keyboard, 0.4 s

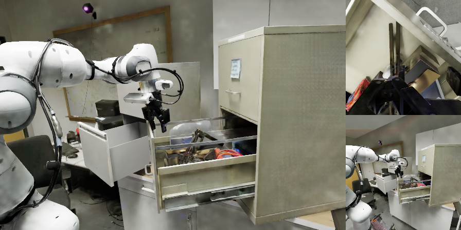R -75 259 822, 10 99 8, -75 2 66, 60. Camera 662, -1 24 97, 100 6 0

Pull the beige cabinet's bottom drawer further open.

> a5 s1
